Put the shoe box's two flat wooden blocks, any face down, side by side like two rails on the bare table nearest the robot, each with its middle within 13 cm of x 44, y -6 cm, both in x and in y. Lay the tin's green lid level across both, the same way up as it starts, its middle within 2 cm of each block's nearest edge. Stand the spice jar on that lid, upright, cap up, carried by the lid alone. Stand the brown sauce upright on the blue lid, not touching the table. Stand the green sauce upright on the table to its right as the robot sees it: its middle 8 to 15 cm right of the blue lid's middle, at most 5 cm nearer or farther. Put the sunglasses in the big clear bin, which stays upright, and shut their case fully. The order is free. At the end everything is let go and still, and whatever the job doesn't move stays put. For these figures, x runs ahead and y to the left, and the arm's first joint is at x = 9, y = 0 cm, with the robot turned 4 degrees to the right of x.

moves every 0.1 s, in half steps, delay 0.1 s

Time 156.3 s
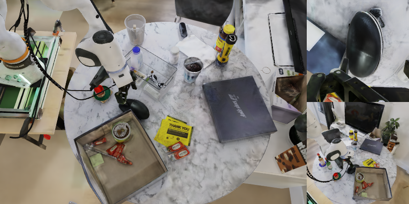C563 R476721369520597484536508593088e405569404

R479516481498508489500
R479520481497508491500
R480518479497508491500
R483514479498508496500
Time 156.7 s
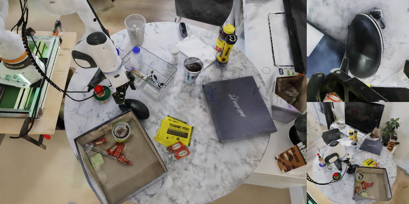C563 R475722369525595483536507593088e406570402

R485508480500508497500
R489504480498508499500
R489502480498508499500
R488502482500508500500
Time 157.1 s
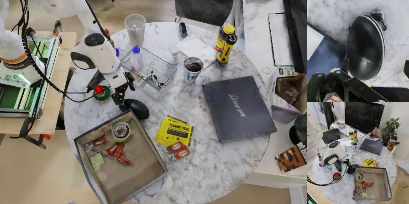C563 R474723368526595483537507593088e407571402

R489502485
R492502487
R496502492
R498500496
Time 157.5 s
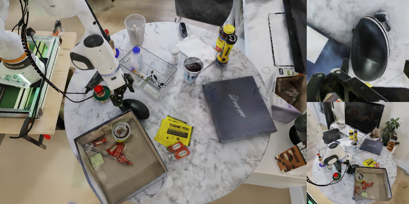C563 R473724366525595482540507591088e407571401

hold
hold
hold
R500518500495498489500
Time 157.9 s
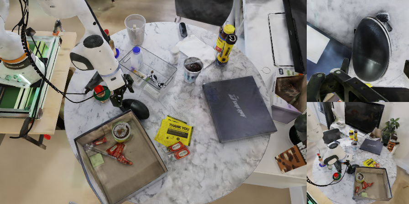C563 R473723366526595482540507591088e408572401

R497538498491498482500
R496554495491498482500
R496564492493498485500
R507562493496498488500
